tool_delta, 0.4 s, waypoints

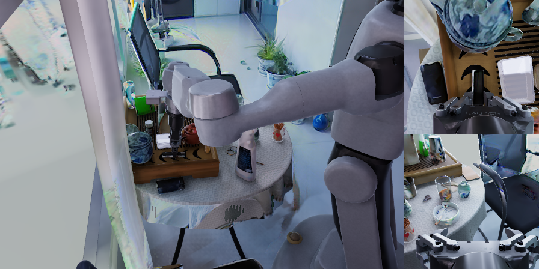R 437 717 1272, -76 59 27, 34 1 94, 101. L -97 790 935, -9 99 6, -2 -6 100, 20. Camera 867, 0 61 80, 100 1 0

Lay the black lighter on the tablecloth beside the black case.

L494488471500501498480
